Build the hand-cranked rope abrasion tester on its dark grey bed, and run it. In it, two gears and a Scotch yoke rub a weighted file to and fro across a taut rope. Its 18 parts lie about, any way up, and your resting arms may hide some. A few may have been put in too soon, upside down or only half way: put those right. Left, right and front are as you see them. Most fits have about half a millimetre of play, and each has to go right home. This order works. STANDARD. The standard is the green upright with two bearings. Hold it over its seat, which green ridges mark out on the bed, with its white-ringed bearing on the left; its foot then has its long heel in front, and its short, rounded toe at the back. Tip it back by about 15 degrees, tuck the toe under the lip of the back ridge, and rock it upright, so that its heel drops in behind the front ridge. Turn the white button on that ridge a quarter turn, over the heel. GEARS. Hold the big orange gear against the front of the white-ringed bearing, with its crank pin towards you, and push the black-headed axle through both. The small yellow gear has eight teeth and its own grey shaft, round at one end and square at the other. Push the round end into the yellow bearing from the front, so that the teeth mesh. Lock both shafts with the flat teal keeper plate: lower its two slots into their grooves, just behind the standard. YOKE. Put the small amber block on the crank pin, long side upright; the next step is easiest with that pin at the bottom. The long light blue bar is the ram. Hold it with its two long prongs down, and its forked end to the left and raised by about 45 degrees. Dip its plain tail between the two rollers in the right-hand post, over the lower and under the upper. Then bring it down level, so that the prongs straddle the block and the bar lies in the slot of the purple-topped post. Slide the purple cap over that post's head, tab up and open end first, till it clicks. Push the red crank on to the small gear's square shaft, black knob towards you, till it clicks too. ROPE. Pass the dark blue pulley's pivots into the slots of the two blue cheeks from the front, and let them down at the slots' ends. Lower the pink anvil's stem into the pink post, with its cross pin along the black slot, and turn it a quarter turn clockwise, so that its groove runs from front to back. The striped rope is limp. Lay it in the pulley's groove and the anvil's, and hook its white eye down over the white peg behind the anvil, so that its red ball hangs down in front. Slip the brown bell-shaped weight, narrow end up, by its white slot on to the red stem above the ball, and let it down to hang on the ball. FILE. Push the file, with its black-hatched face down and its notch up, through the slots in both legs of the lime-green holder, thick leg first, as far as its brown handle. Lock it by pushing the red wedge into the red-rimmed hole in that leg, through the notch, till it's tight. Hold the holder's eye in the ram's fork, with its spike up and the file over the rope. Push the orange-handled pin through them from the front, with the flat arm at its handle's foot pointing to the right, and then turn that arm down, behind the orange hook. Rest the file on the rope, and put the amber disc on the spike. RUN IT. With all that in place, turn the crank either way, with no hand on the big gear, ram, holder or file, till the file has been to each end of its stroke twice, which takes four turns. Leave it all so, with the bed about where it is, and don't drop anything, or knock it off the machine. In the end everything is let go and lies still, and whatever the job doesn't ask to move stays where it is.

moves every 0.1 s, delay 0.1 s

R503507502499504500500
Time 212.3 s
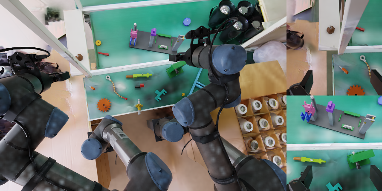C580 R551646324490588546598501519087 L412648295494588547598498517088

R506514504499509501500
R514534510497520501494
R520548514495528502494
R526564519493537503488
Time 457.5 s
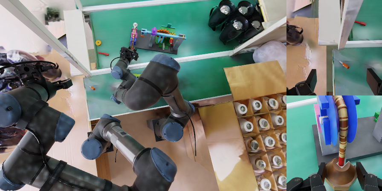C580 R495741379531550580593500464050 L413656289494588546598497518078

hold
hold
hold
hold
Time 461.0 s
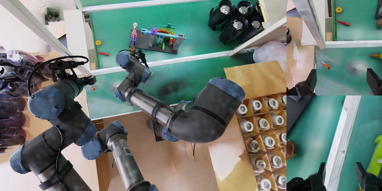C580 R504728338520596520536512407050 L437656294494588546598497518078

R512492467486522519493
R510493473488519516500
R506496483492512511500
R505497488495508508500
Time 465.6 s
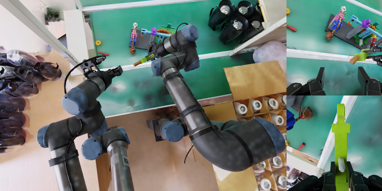C580 R518691340446584498552530420018 L478662311532570564585449514054

R507469511503488512490 L561509522508500479489
R505479507503492508490 L551508518507500482495
R502491503501497503490 L533505512505500489494
R501496502 L523503508503500492500
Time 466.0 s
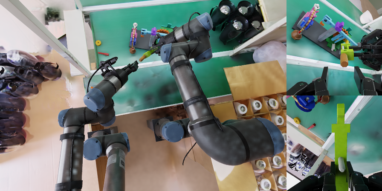C580 R521680344435575492558543430018 L500666320548552571568427508042

L510500503
L505501501
hold
hold
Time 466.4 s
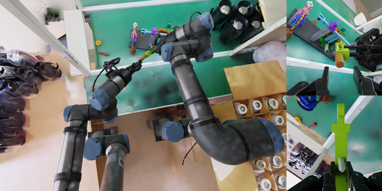C580 R521680344435575492558543430018 L502666321549550572566425507040

hold
hold
L504503504
L507507509
L512512517
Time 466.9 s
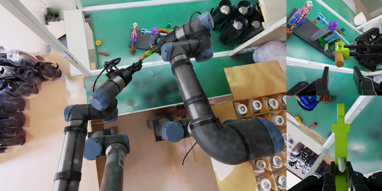C580 R521680344435575492558543430018 L503666321549550571565425507040

L515514522
L514513521500500500495
L511510516500500500495
L506505510500500500493
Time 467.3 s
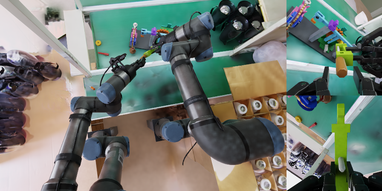C580 R521680344435575492558543430018 L508672328549550571565425507038

L505504507
L502501504
L501500502
L500498501500500500468
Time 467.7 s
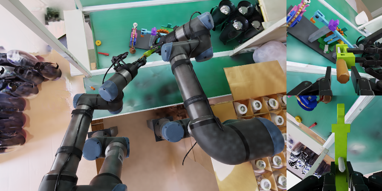C580 R521680344435575492558543430018 L509673330549550571566425507033

L500498501500500500468
L500498501500500500468
L500499500501500500481
L500499500501500500481
